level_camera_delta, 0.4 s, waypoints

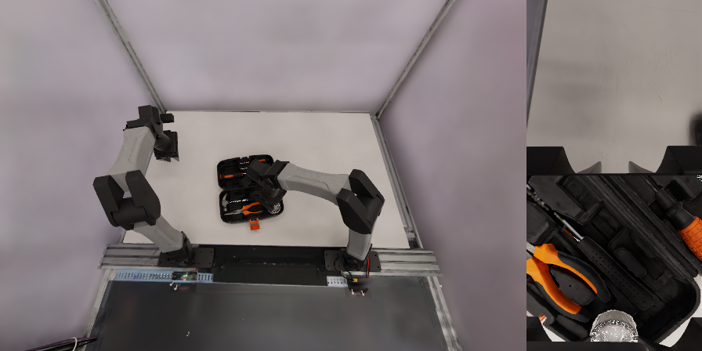R 42 800 316, -13 99 9, 59 1 80, 48. L -362 715 478, -5 92 39, 99 0 12, 30. Camera 843, 0 87 49, 100 0 0

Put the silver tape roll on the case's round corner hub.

R501505499500499500515 L500500500500500500499
